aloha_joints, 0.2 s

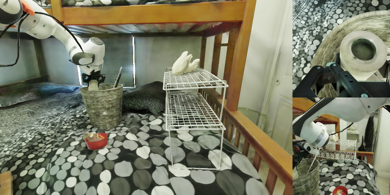R joints 53 35 -20 -89 58 137 108, 599 531 262, 9 60 -79, 95 -29 -11, 61. Camera 218 -503 505, 60 74 -30, 78 -63 0
[0.917, 0.610, -0.348, -1.547, 1.011, 2.398, 1.877, 0.69]

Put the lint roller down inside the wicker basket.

[0.914, 0.699, -0.344, -1.483, 1.015, 2.435, 1.906, 0.24]
